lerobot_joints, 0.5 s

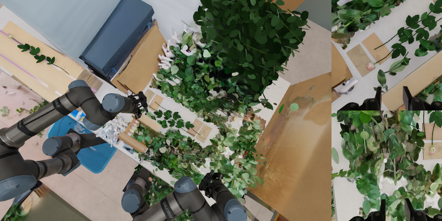R joints -113 -86 -95 -87 93 -112, 386 -600 321, 5 3 -100, 100 -3 5, 30. L joints -111 -98 -87 -75 87 14, 503 -48 309, 15 -11 -98, -59 -81 0, 34. Camera 485 -245 1186, 10 6 -99, 54 -84 0
{"right_j1.pos": -113.3, "right_j2.pos": -86.1, "right_j3.pos": -95.1, "right_j4.pos": -87.0, "right_j5.pos": 92.8, "right_j6.pos": -111.7, "right_grip.pos": 34, "left_j1.pos": -111.2, "left_j2.pos": -98.1, "left_j3.pos": -87.0, "left_j4.pos": -74.9, "left_j5.pos": 87.3, "left_j6.pos": 14.5, "left_grip.pos": 39}

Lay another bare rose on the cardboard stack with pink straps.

{"right_j1.pos": -112.9, "right_j2.pos": -86.2, "right_j3.pos": -95.0, "right_j4.pos": -86.9, "right_j5.pos": 92.7, "right_j6.pos": -111.3, "right_grip.pos": 35, "left_j1.pos": -120.9, "left_j2.pos": -120.9, "left_j3.pos": -68.3, "left_j4.pos": -70.6, "left_j5.pos": 82.1, "left_j6.pos": 36.8, "left_grip.pos": 39}
